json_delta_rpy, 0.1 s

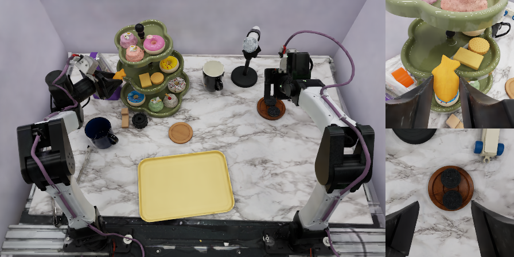R 477 -276 131, 71 4 -71, 5 -100 0, 75. L 485 281 189, 73 -69 -3, -69 -73 2, 35. Camera -165 16 955, 51 0 -86, 1 -100 0

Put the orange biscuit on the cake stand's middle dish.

{"left": {"position": {"x": 0.0, "y": 0.8, "z": -0.2}, "rotation": {"roll": 0.1, "pitch": -0.1, "yaw": -0.1}, "grip": 0.00}}
